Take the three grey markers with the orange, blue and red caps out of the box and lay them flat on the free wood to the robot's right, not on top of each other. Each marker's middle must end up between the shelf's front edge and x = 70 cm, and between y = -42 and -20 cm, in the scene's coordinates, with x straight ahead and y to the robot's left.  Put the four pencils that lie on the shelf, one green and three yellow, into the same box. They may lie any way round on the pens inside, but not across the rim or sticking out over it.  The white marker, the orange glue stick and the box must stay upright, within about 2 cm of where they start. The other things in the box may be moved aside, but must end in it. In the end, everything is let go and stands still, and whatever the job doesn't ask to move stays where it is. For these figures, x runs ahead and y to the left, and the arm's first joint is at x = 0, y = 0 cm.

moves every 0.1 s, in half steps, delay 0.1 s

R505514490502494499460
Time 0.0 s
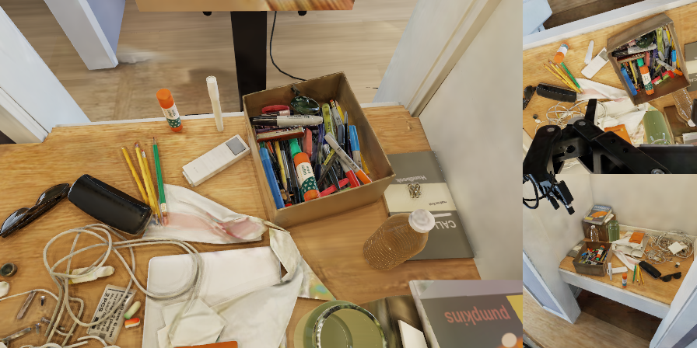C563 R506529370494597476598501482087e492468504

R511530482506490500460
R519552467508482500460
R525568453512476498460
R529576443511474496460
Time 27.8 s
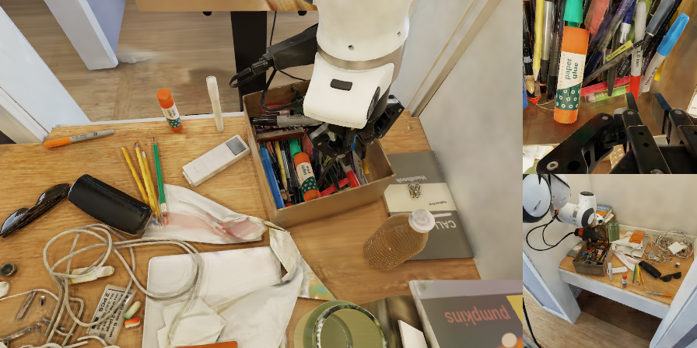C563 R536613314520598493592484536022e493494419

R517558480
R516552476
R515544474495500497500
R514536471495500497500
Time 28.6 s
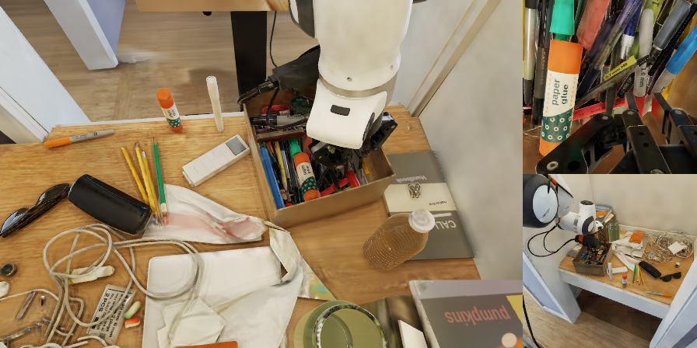C563 R538623315520598494592484536022e494499415

R512530471495500497500
R511530469495500497500
R511530469495500497500
R512530471495502497500
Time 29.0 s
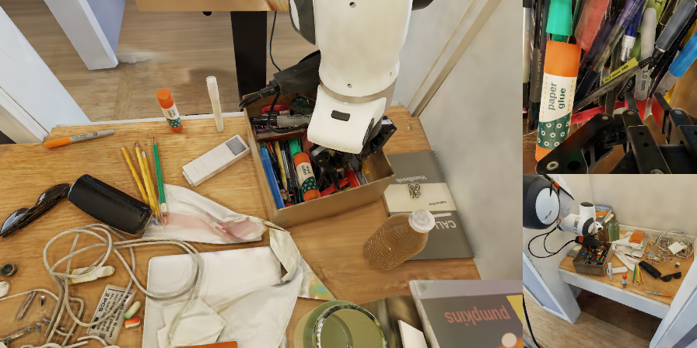C563 R538625315520598494592484536022e494500415

R514530471495502497500
R512526471495500497500
R512520471495500497500
R511520474
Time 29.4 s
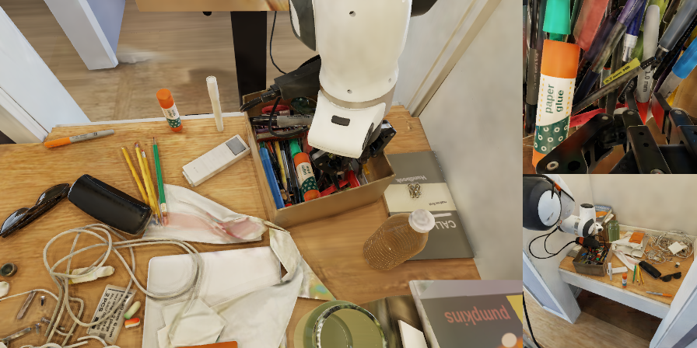C563 R539627315520598494592484536022e494501414

R509518476
R509518476
R509518476
R508518479
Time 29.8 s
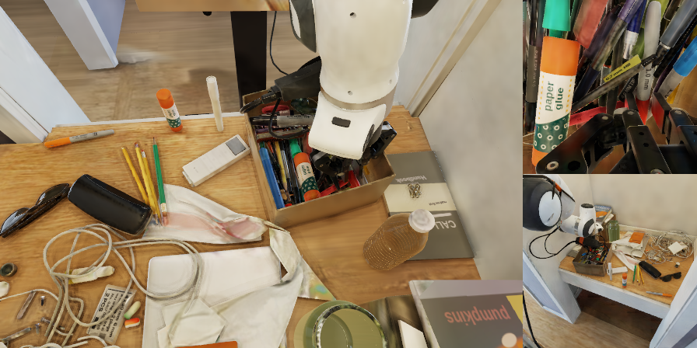C563 R539627314520598493592484536022e494501414

R508518485
R505518490
R503516495
R499512498
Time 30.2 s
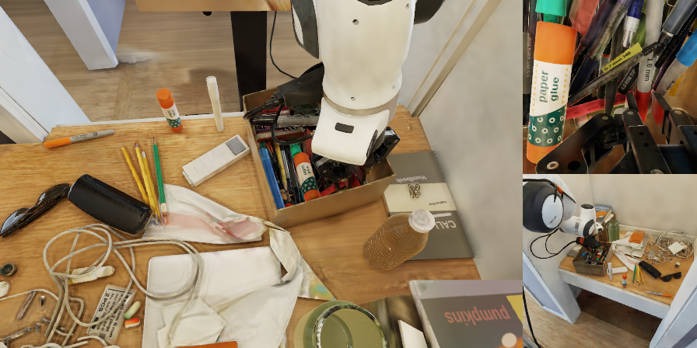C563 R540628312520598492592484536022e495503412

R498510501
R499508502
R499508502
R499508502500500500478
R499510502500500500478
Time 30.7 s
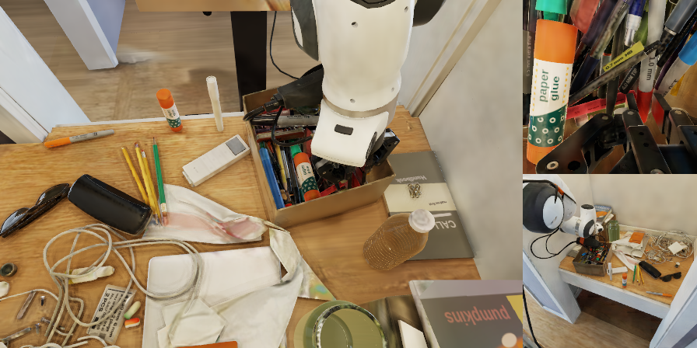C563 R540628311521598491592484536020e495504412

R499510502500500500480
R501508502500500500486
R501508502500500500486
R501508502500500500486
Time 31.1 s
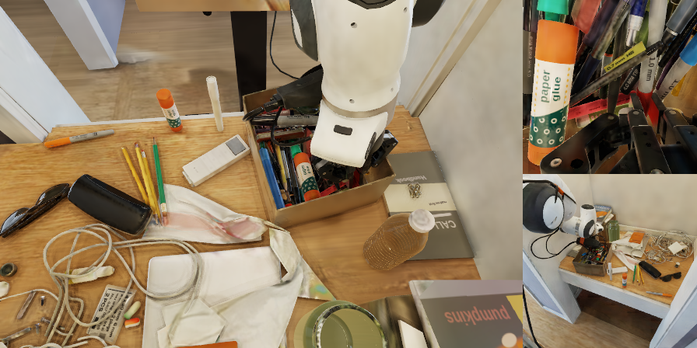C563 R540628311520598491592484536014e495503412

R497498505
R495486510
R491472513
R486458517
R479438519
R472418523
R466398527
R463386535
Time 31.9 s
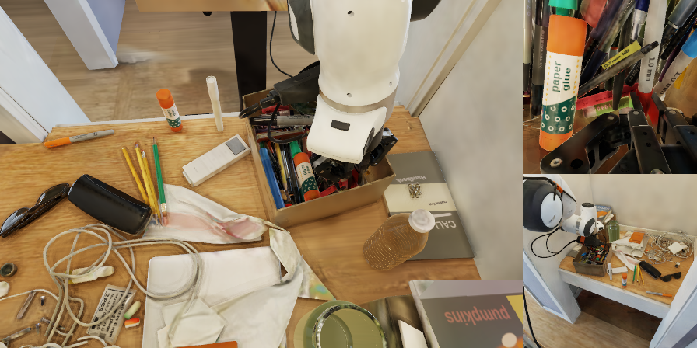C563 R538624310520597490592485536014e494501414

R462382539
R463382543506496498490
R467392544506496498490
R474402544505498496490
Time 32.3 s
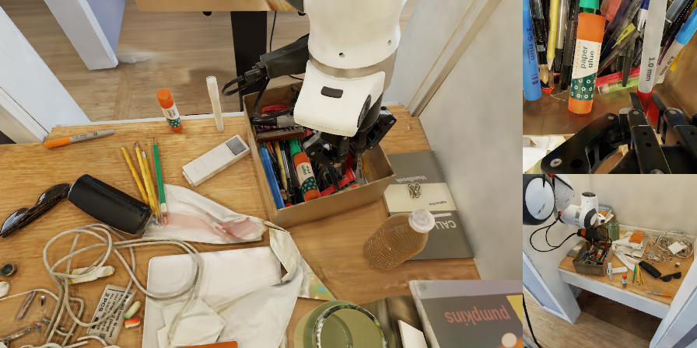C563 R532611310519598489592486535014e492494418

R486430542505498496490
R495452539505498494490
R501468537505496494490
R502474535505496494490
